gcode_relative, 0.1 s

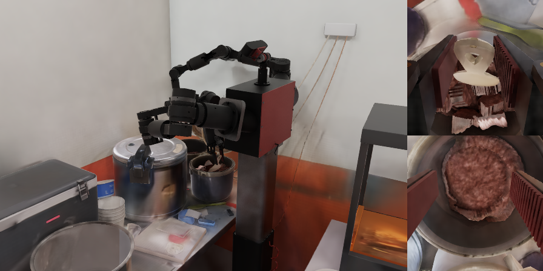R 613 -287 299, -3 -13 -99, -42 -90 13, 61. L 185 -65 277, -8 -21 -97, 41 88 -23, 31. Camera -763 1386 1045, 55 -76 -34, -81 -59 0

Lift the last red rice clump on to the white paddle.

T1 G91 G1 X0.4 Y0.3 Z-0.3 A-0.1 B0.0 C0.2 S62.2
T2 G91 G1 X-0.7 Y0.5 Z1.3 A0.0 B0.0 C0.0 S0.0
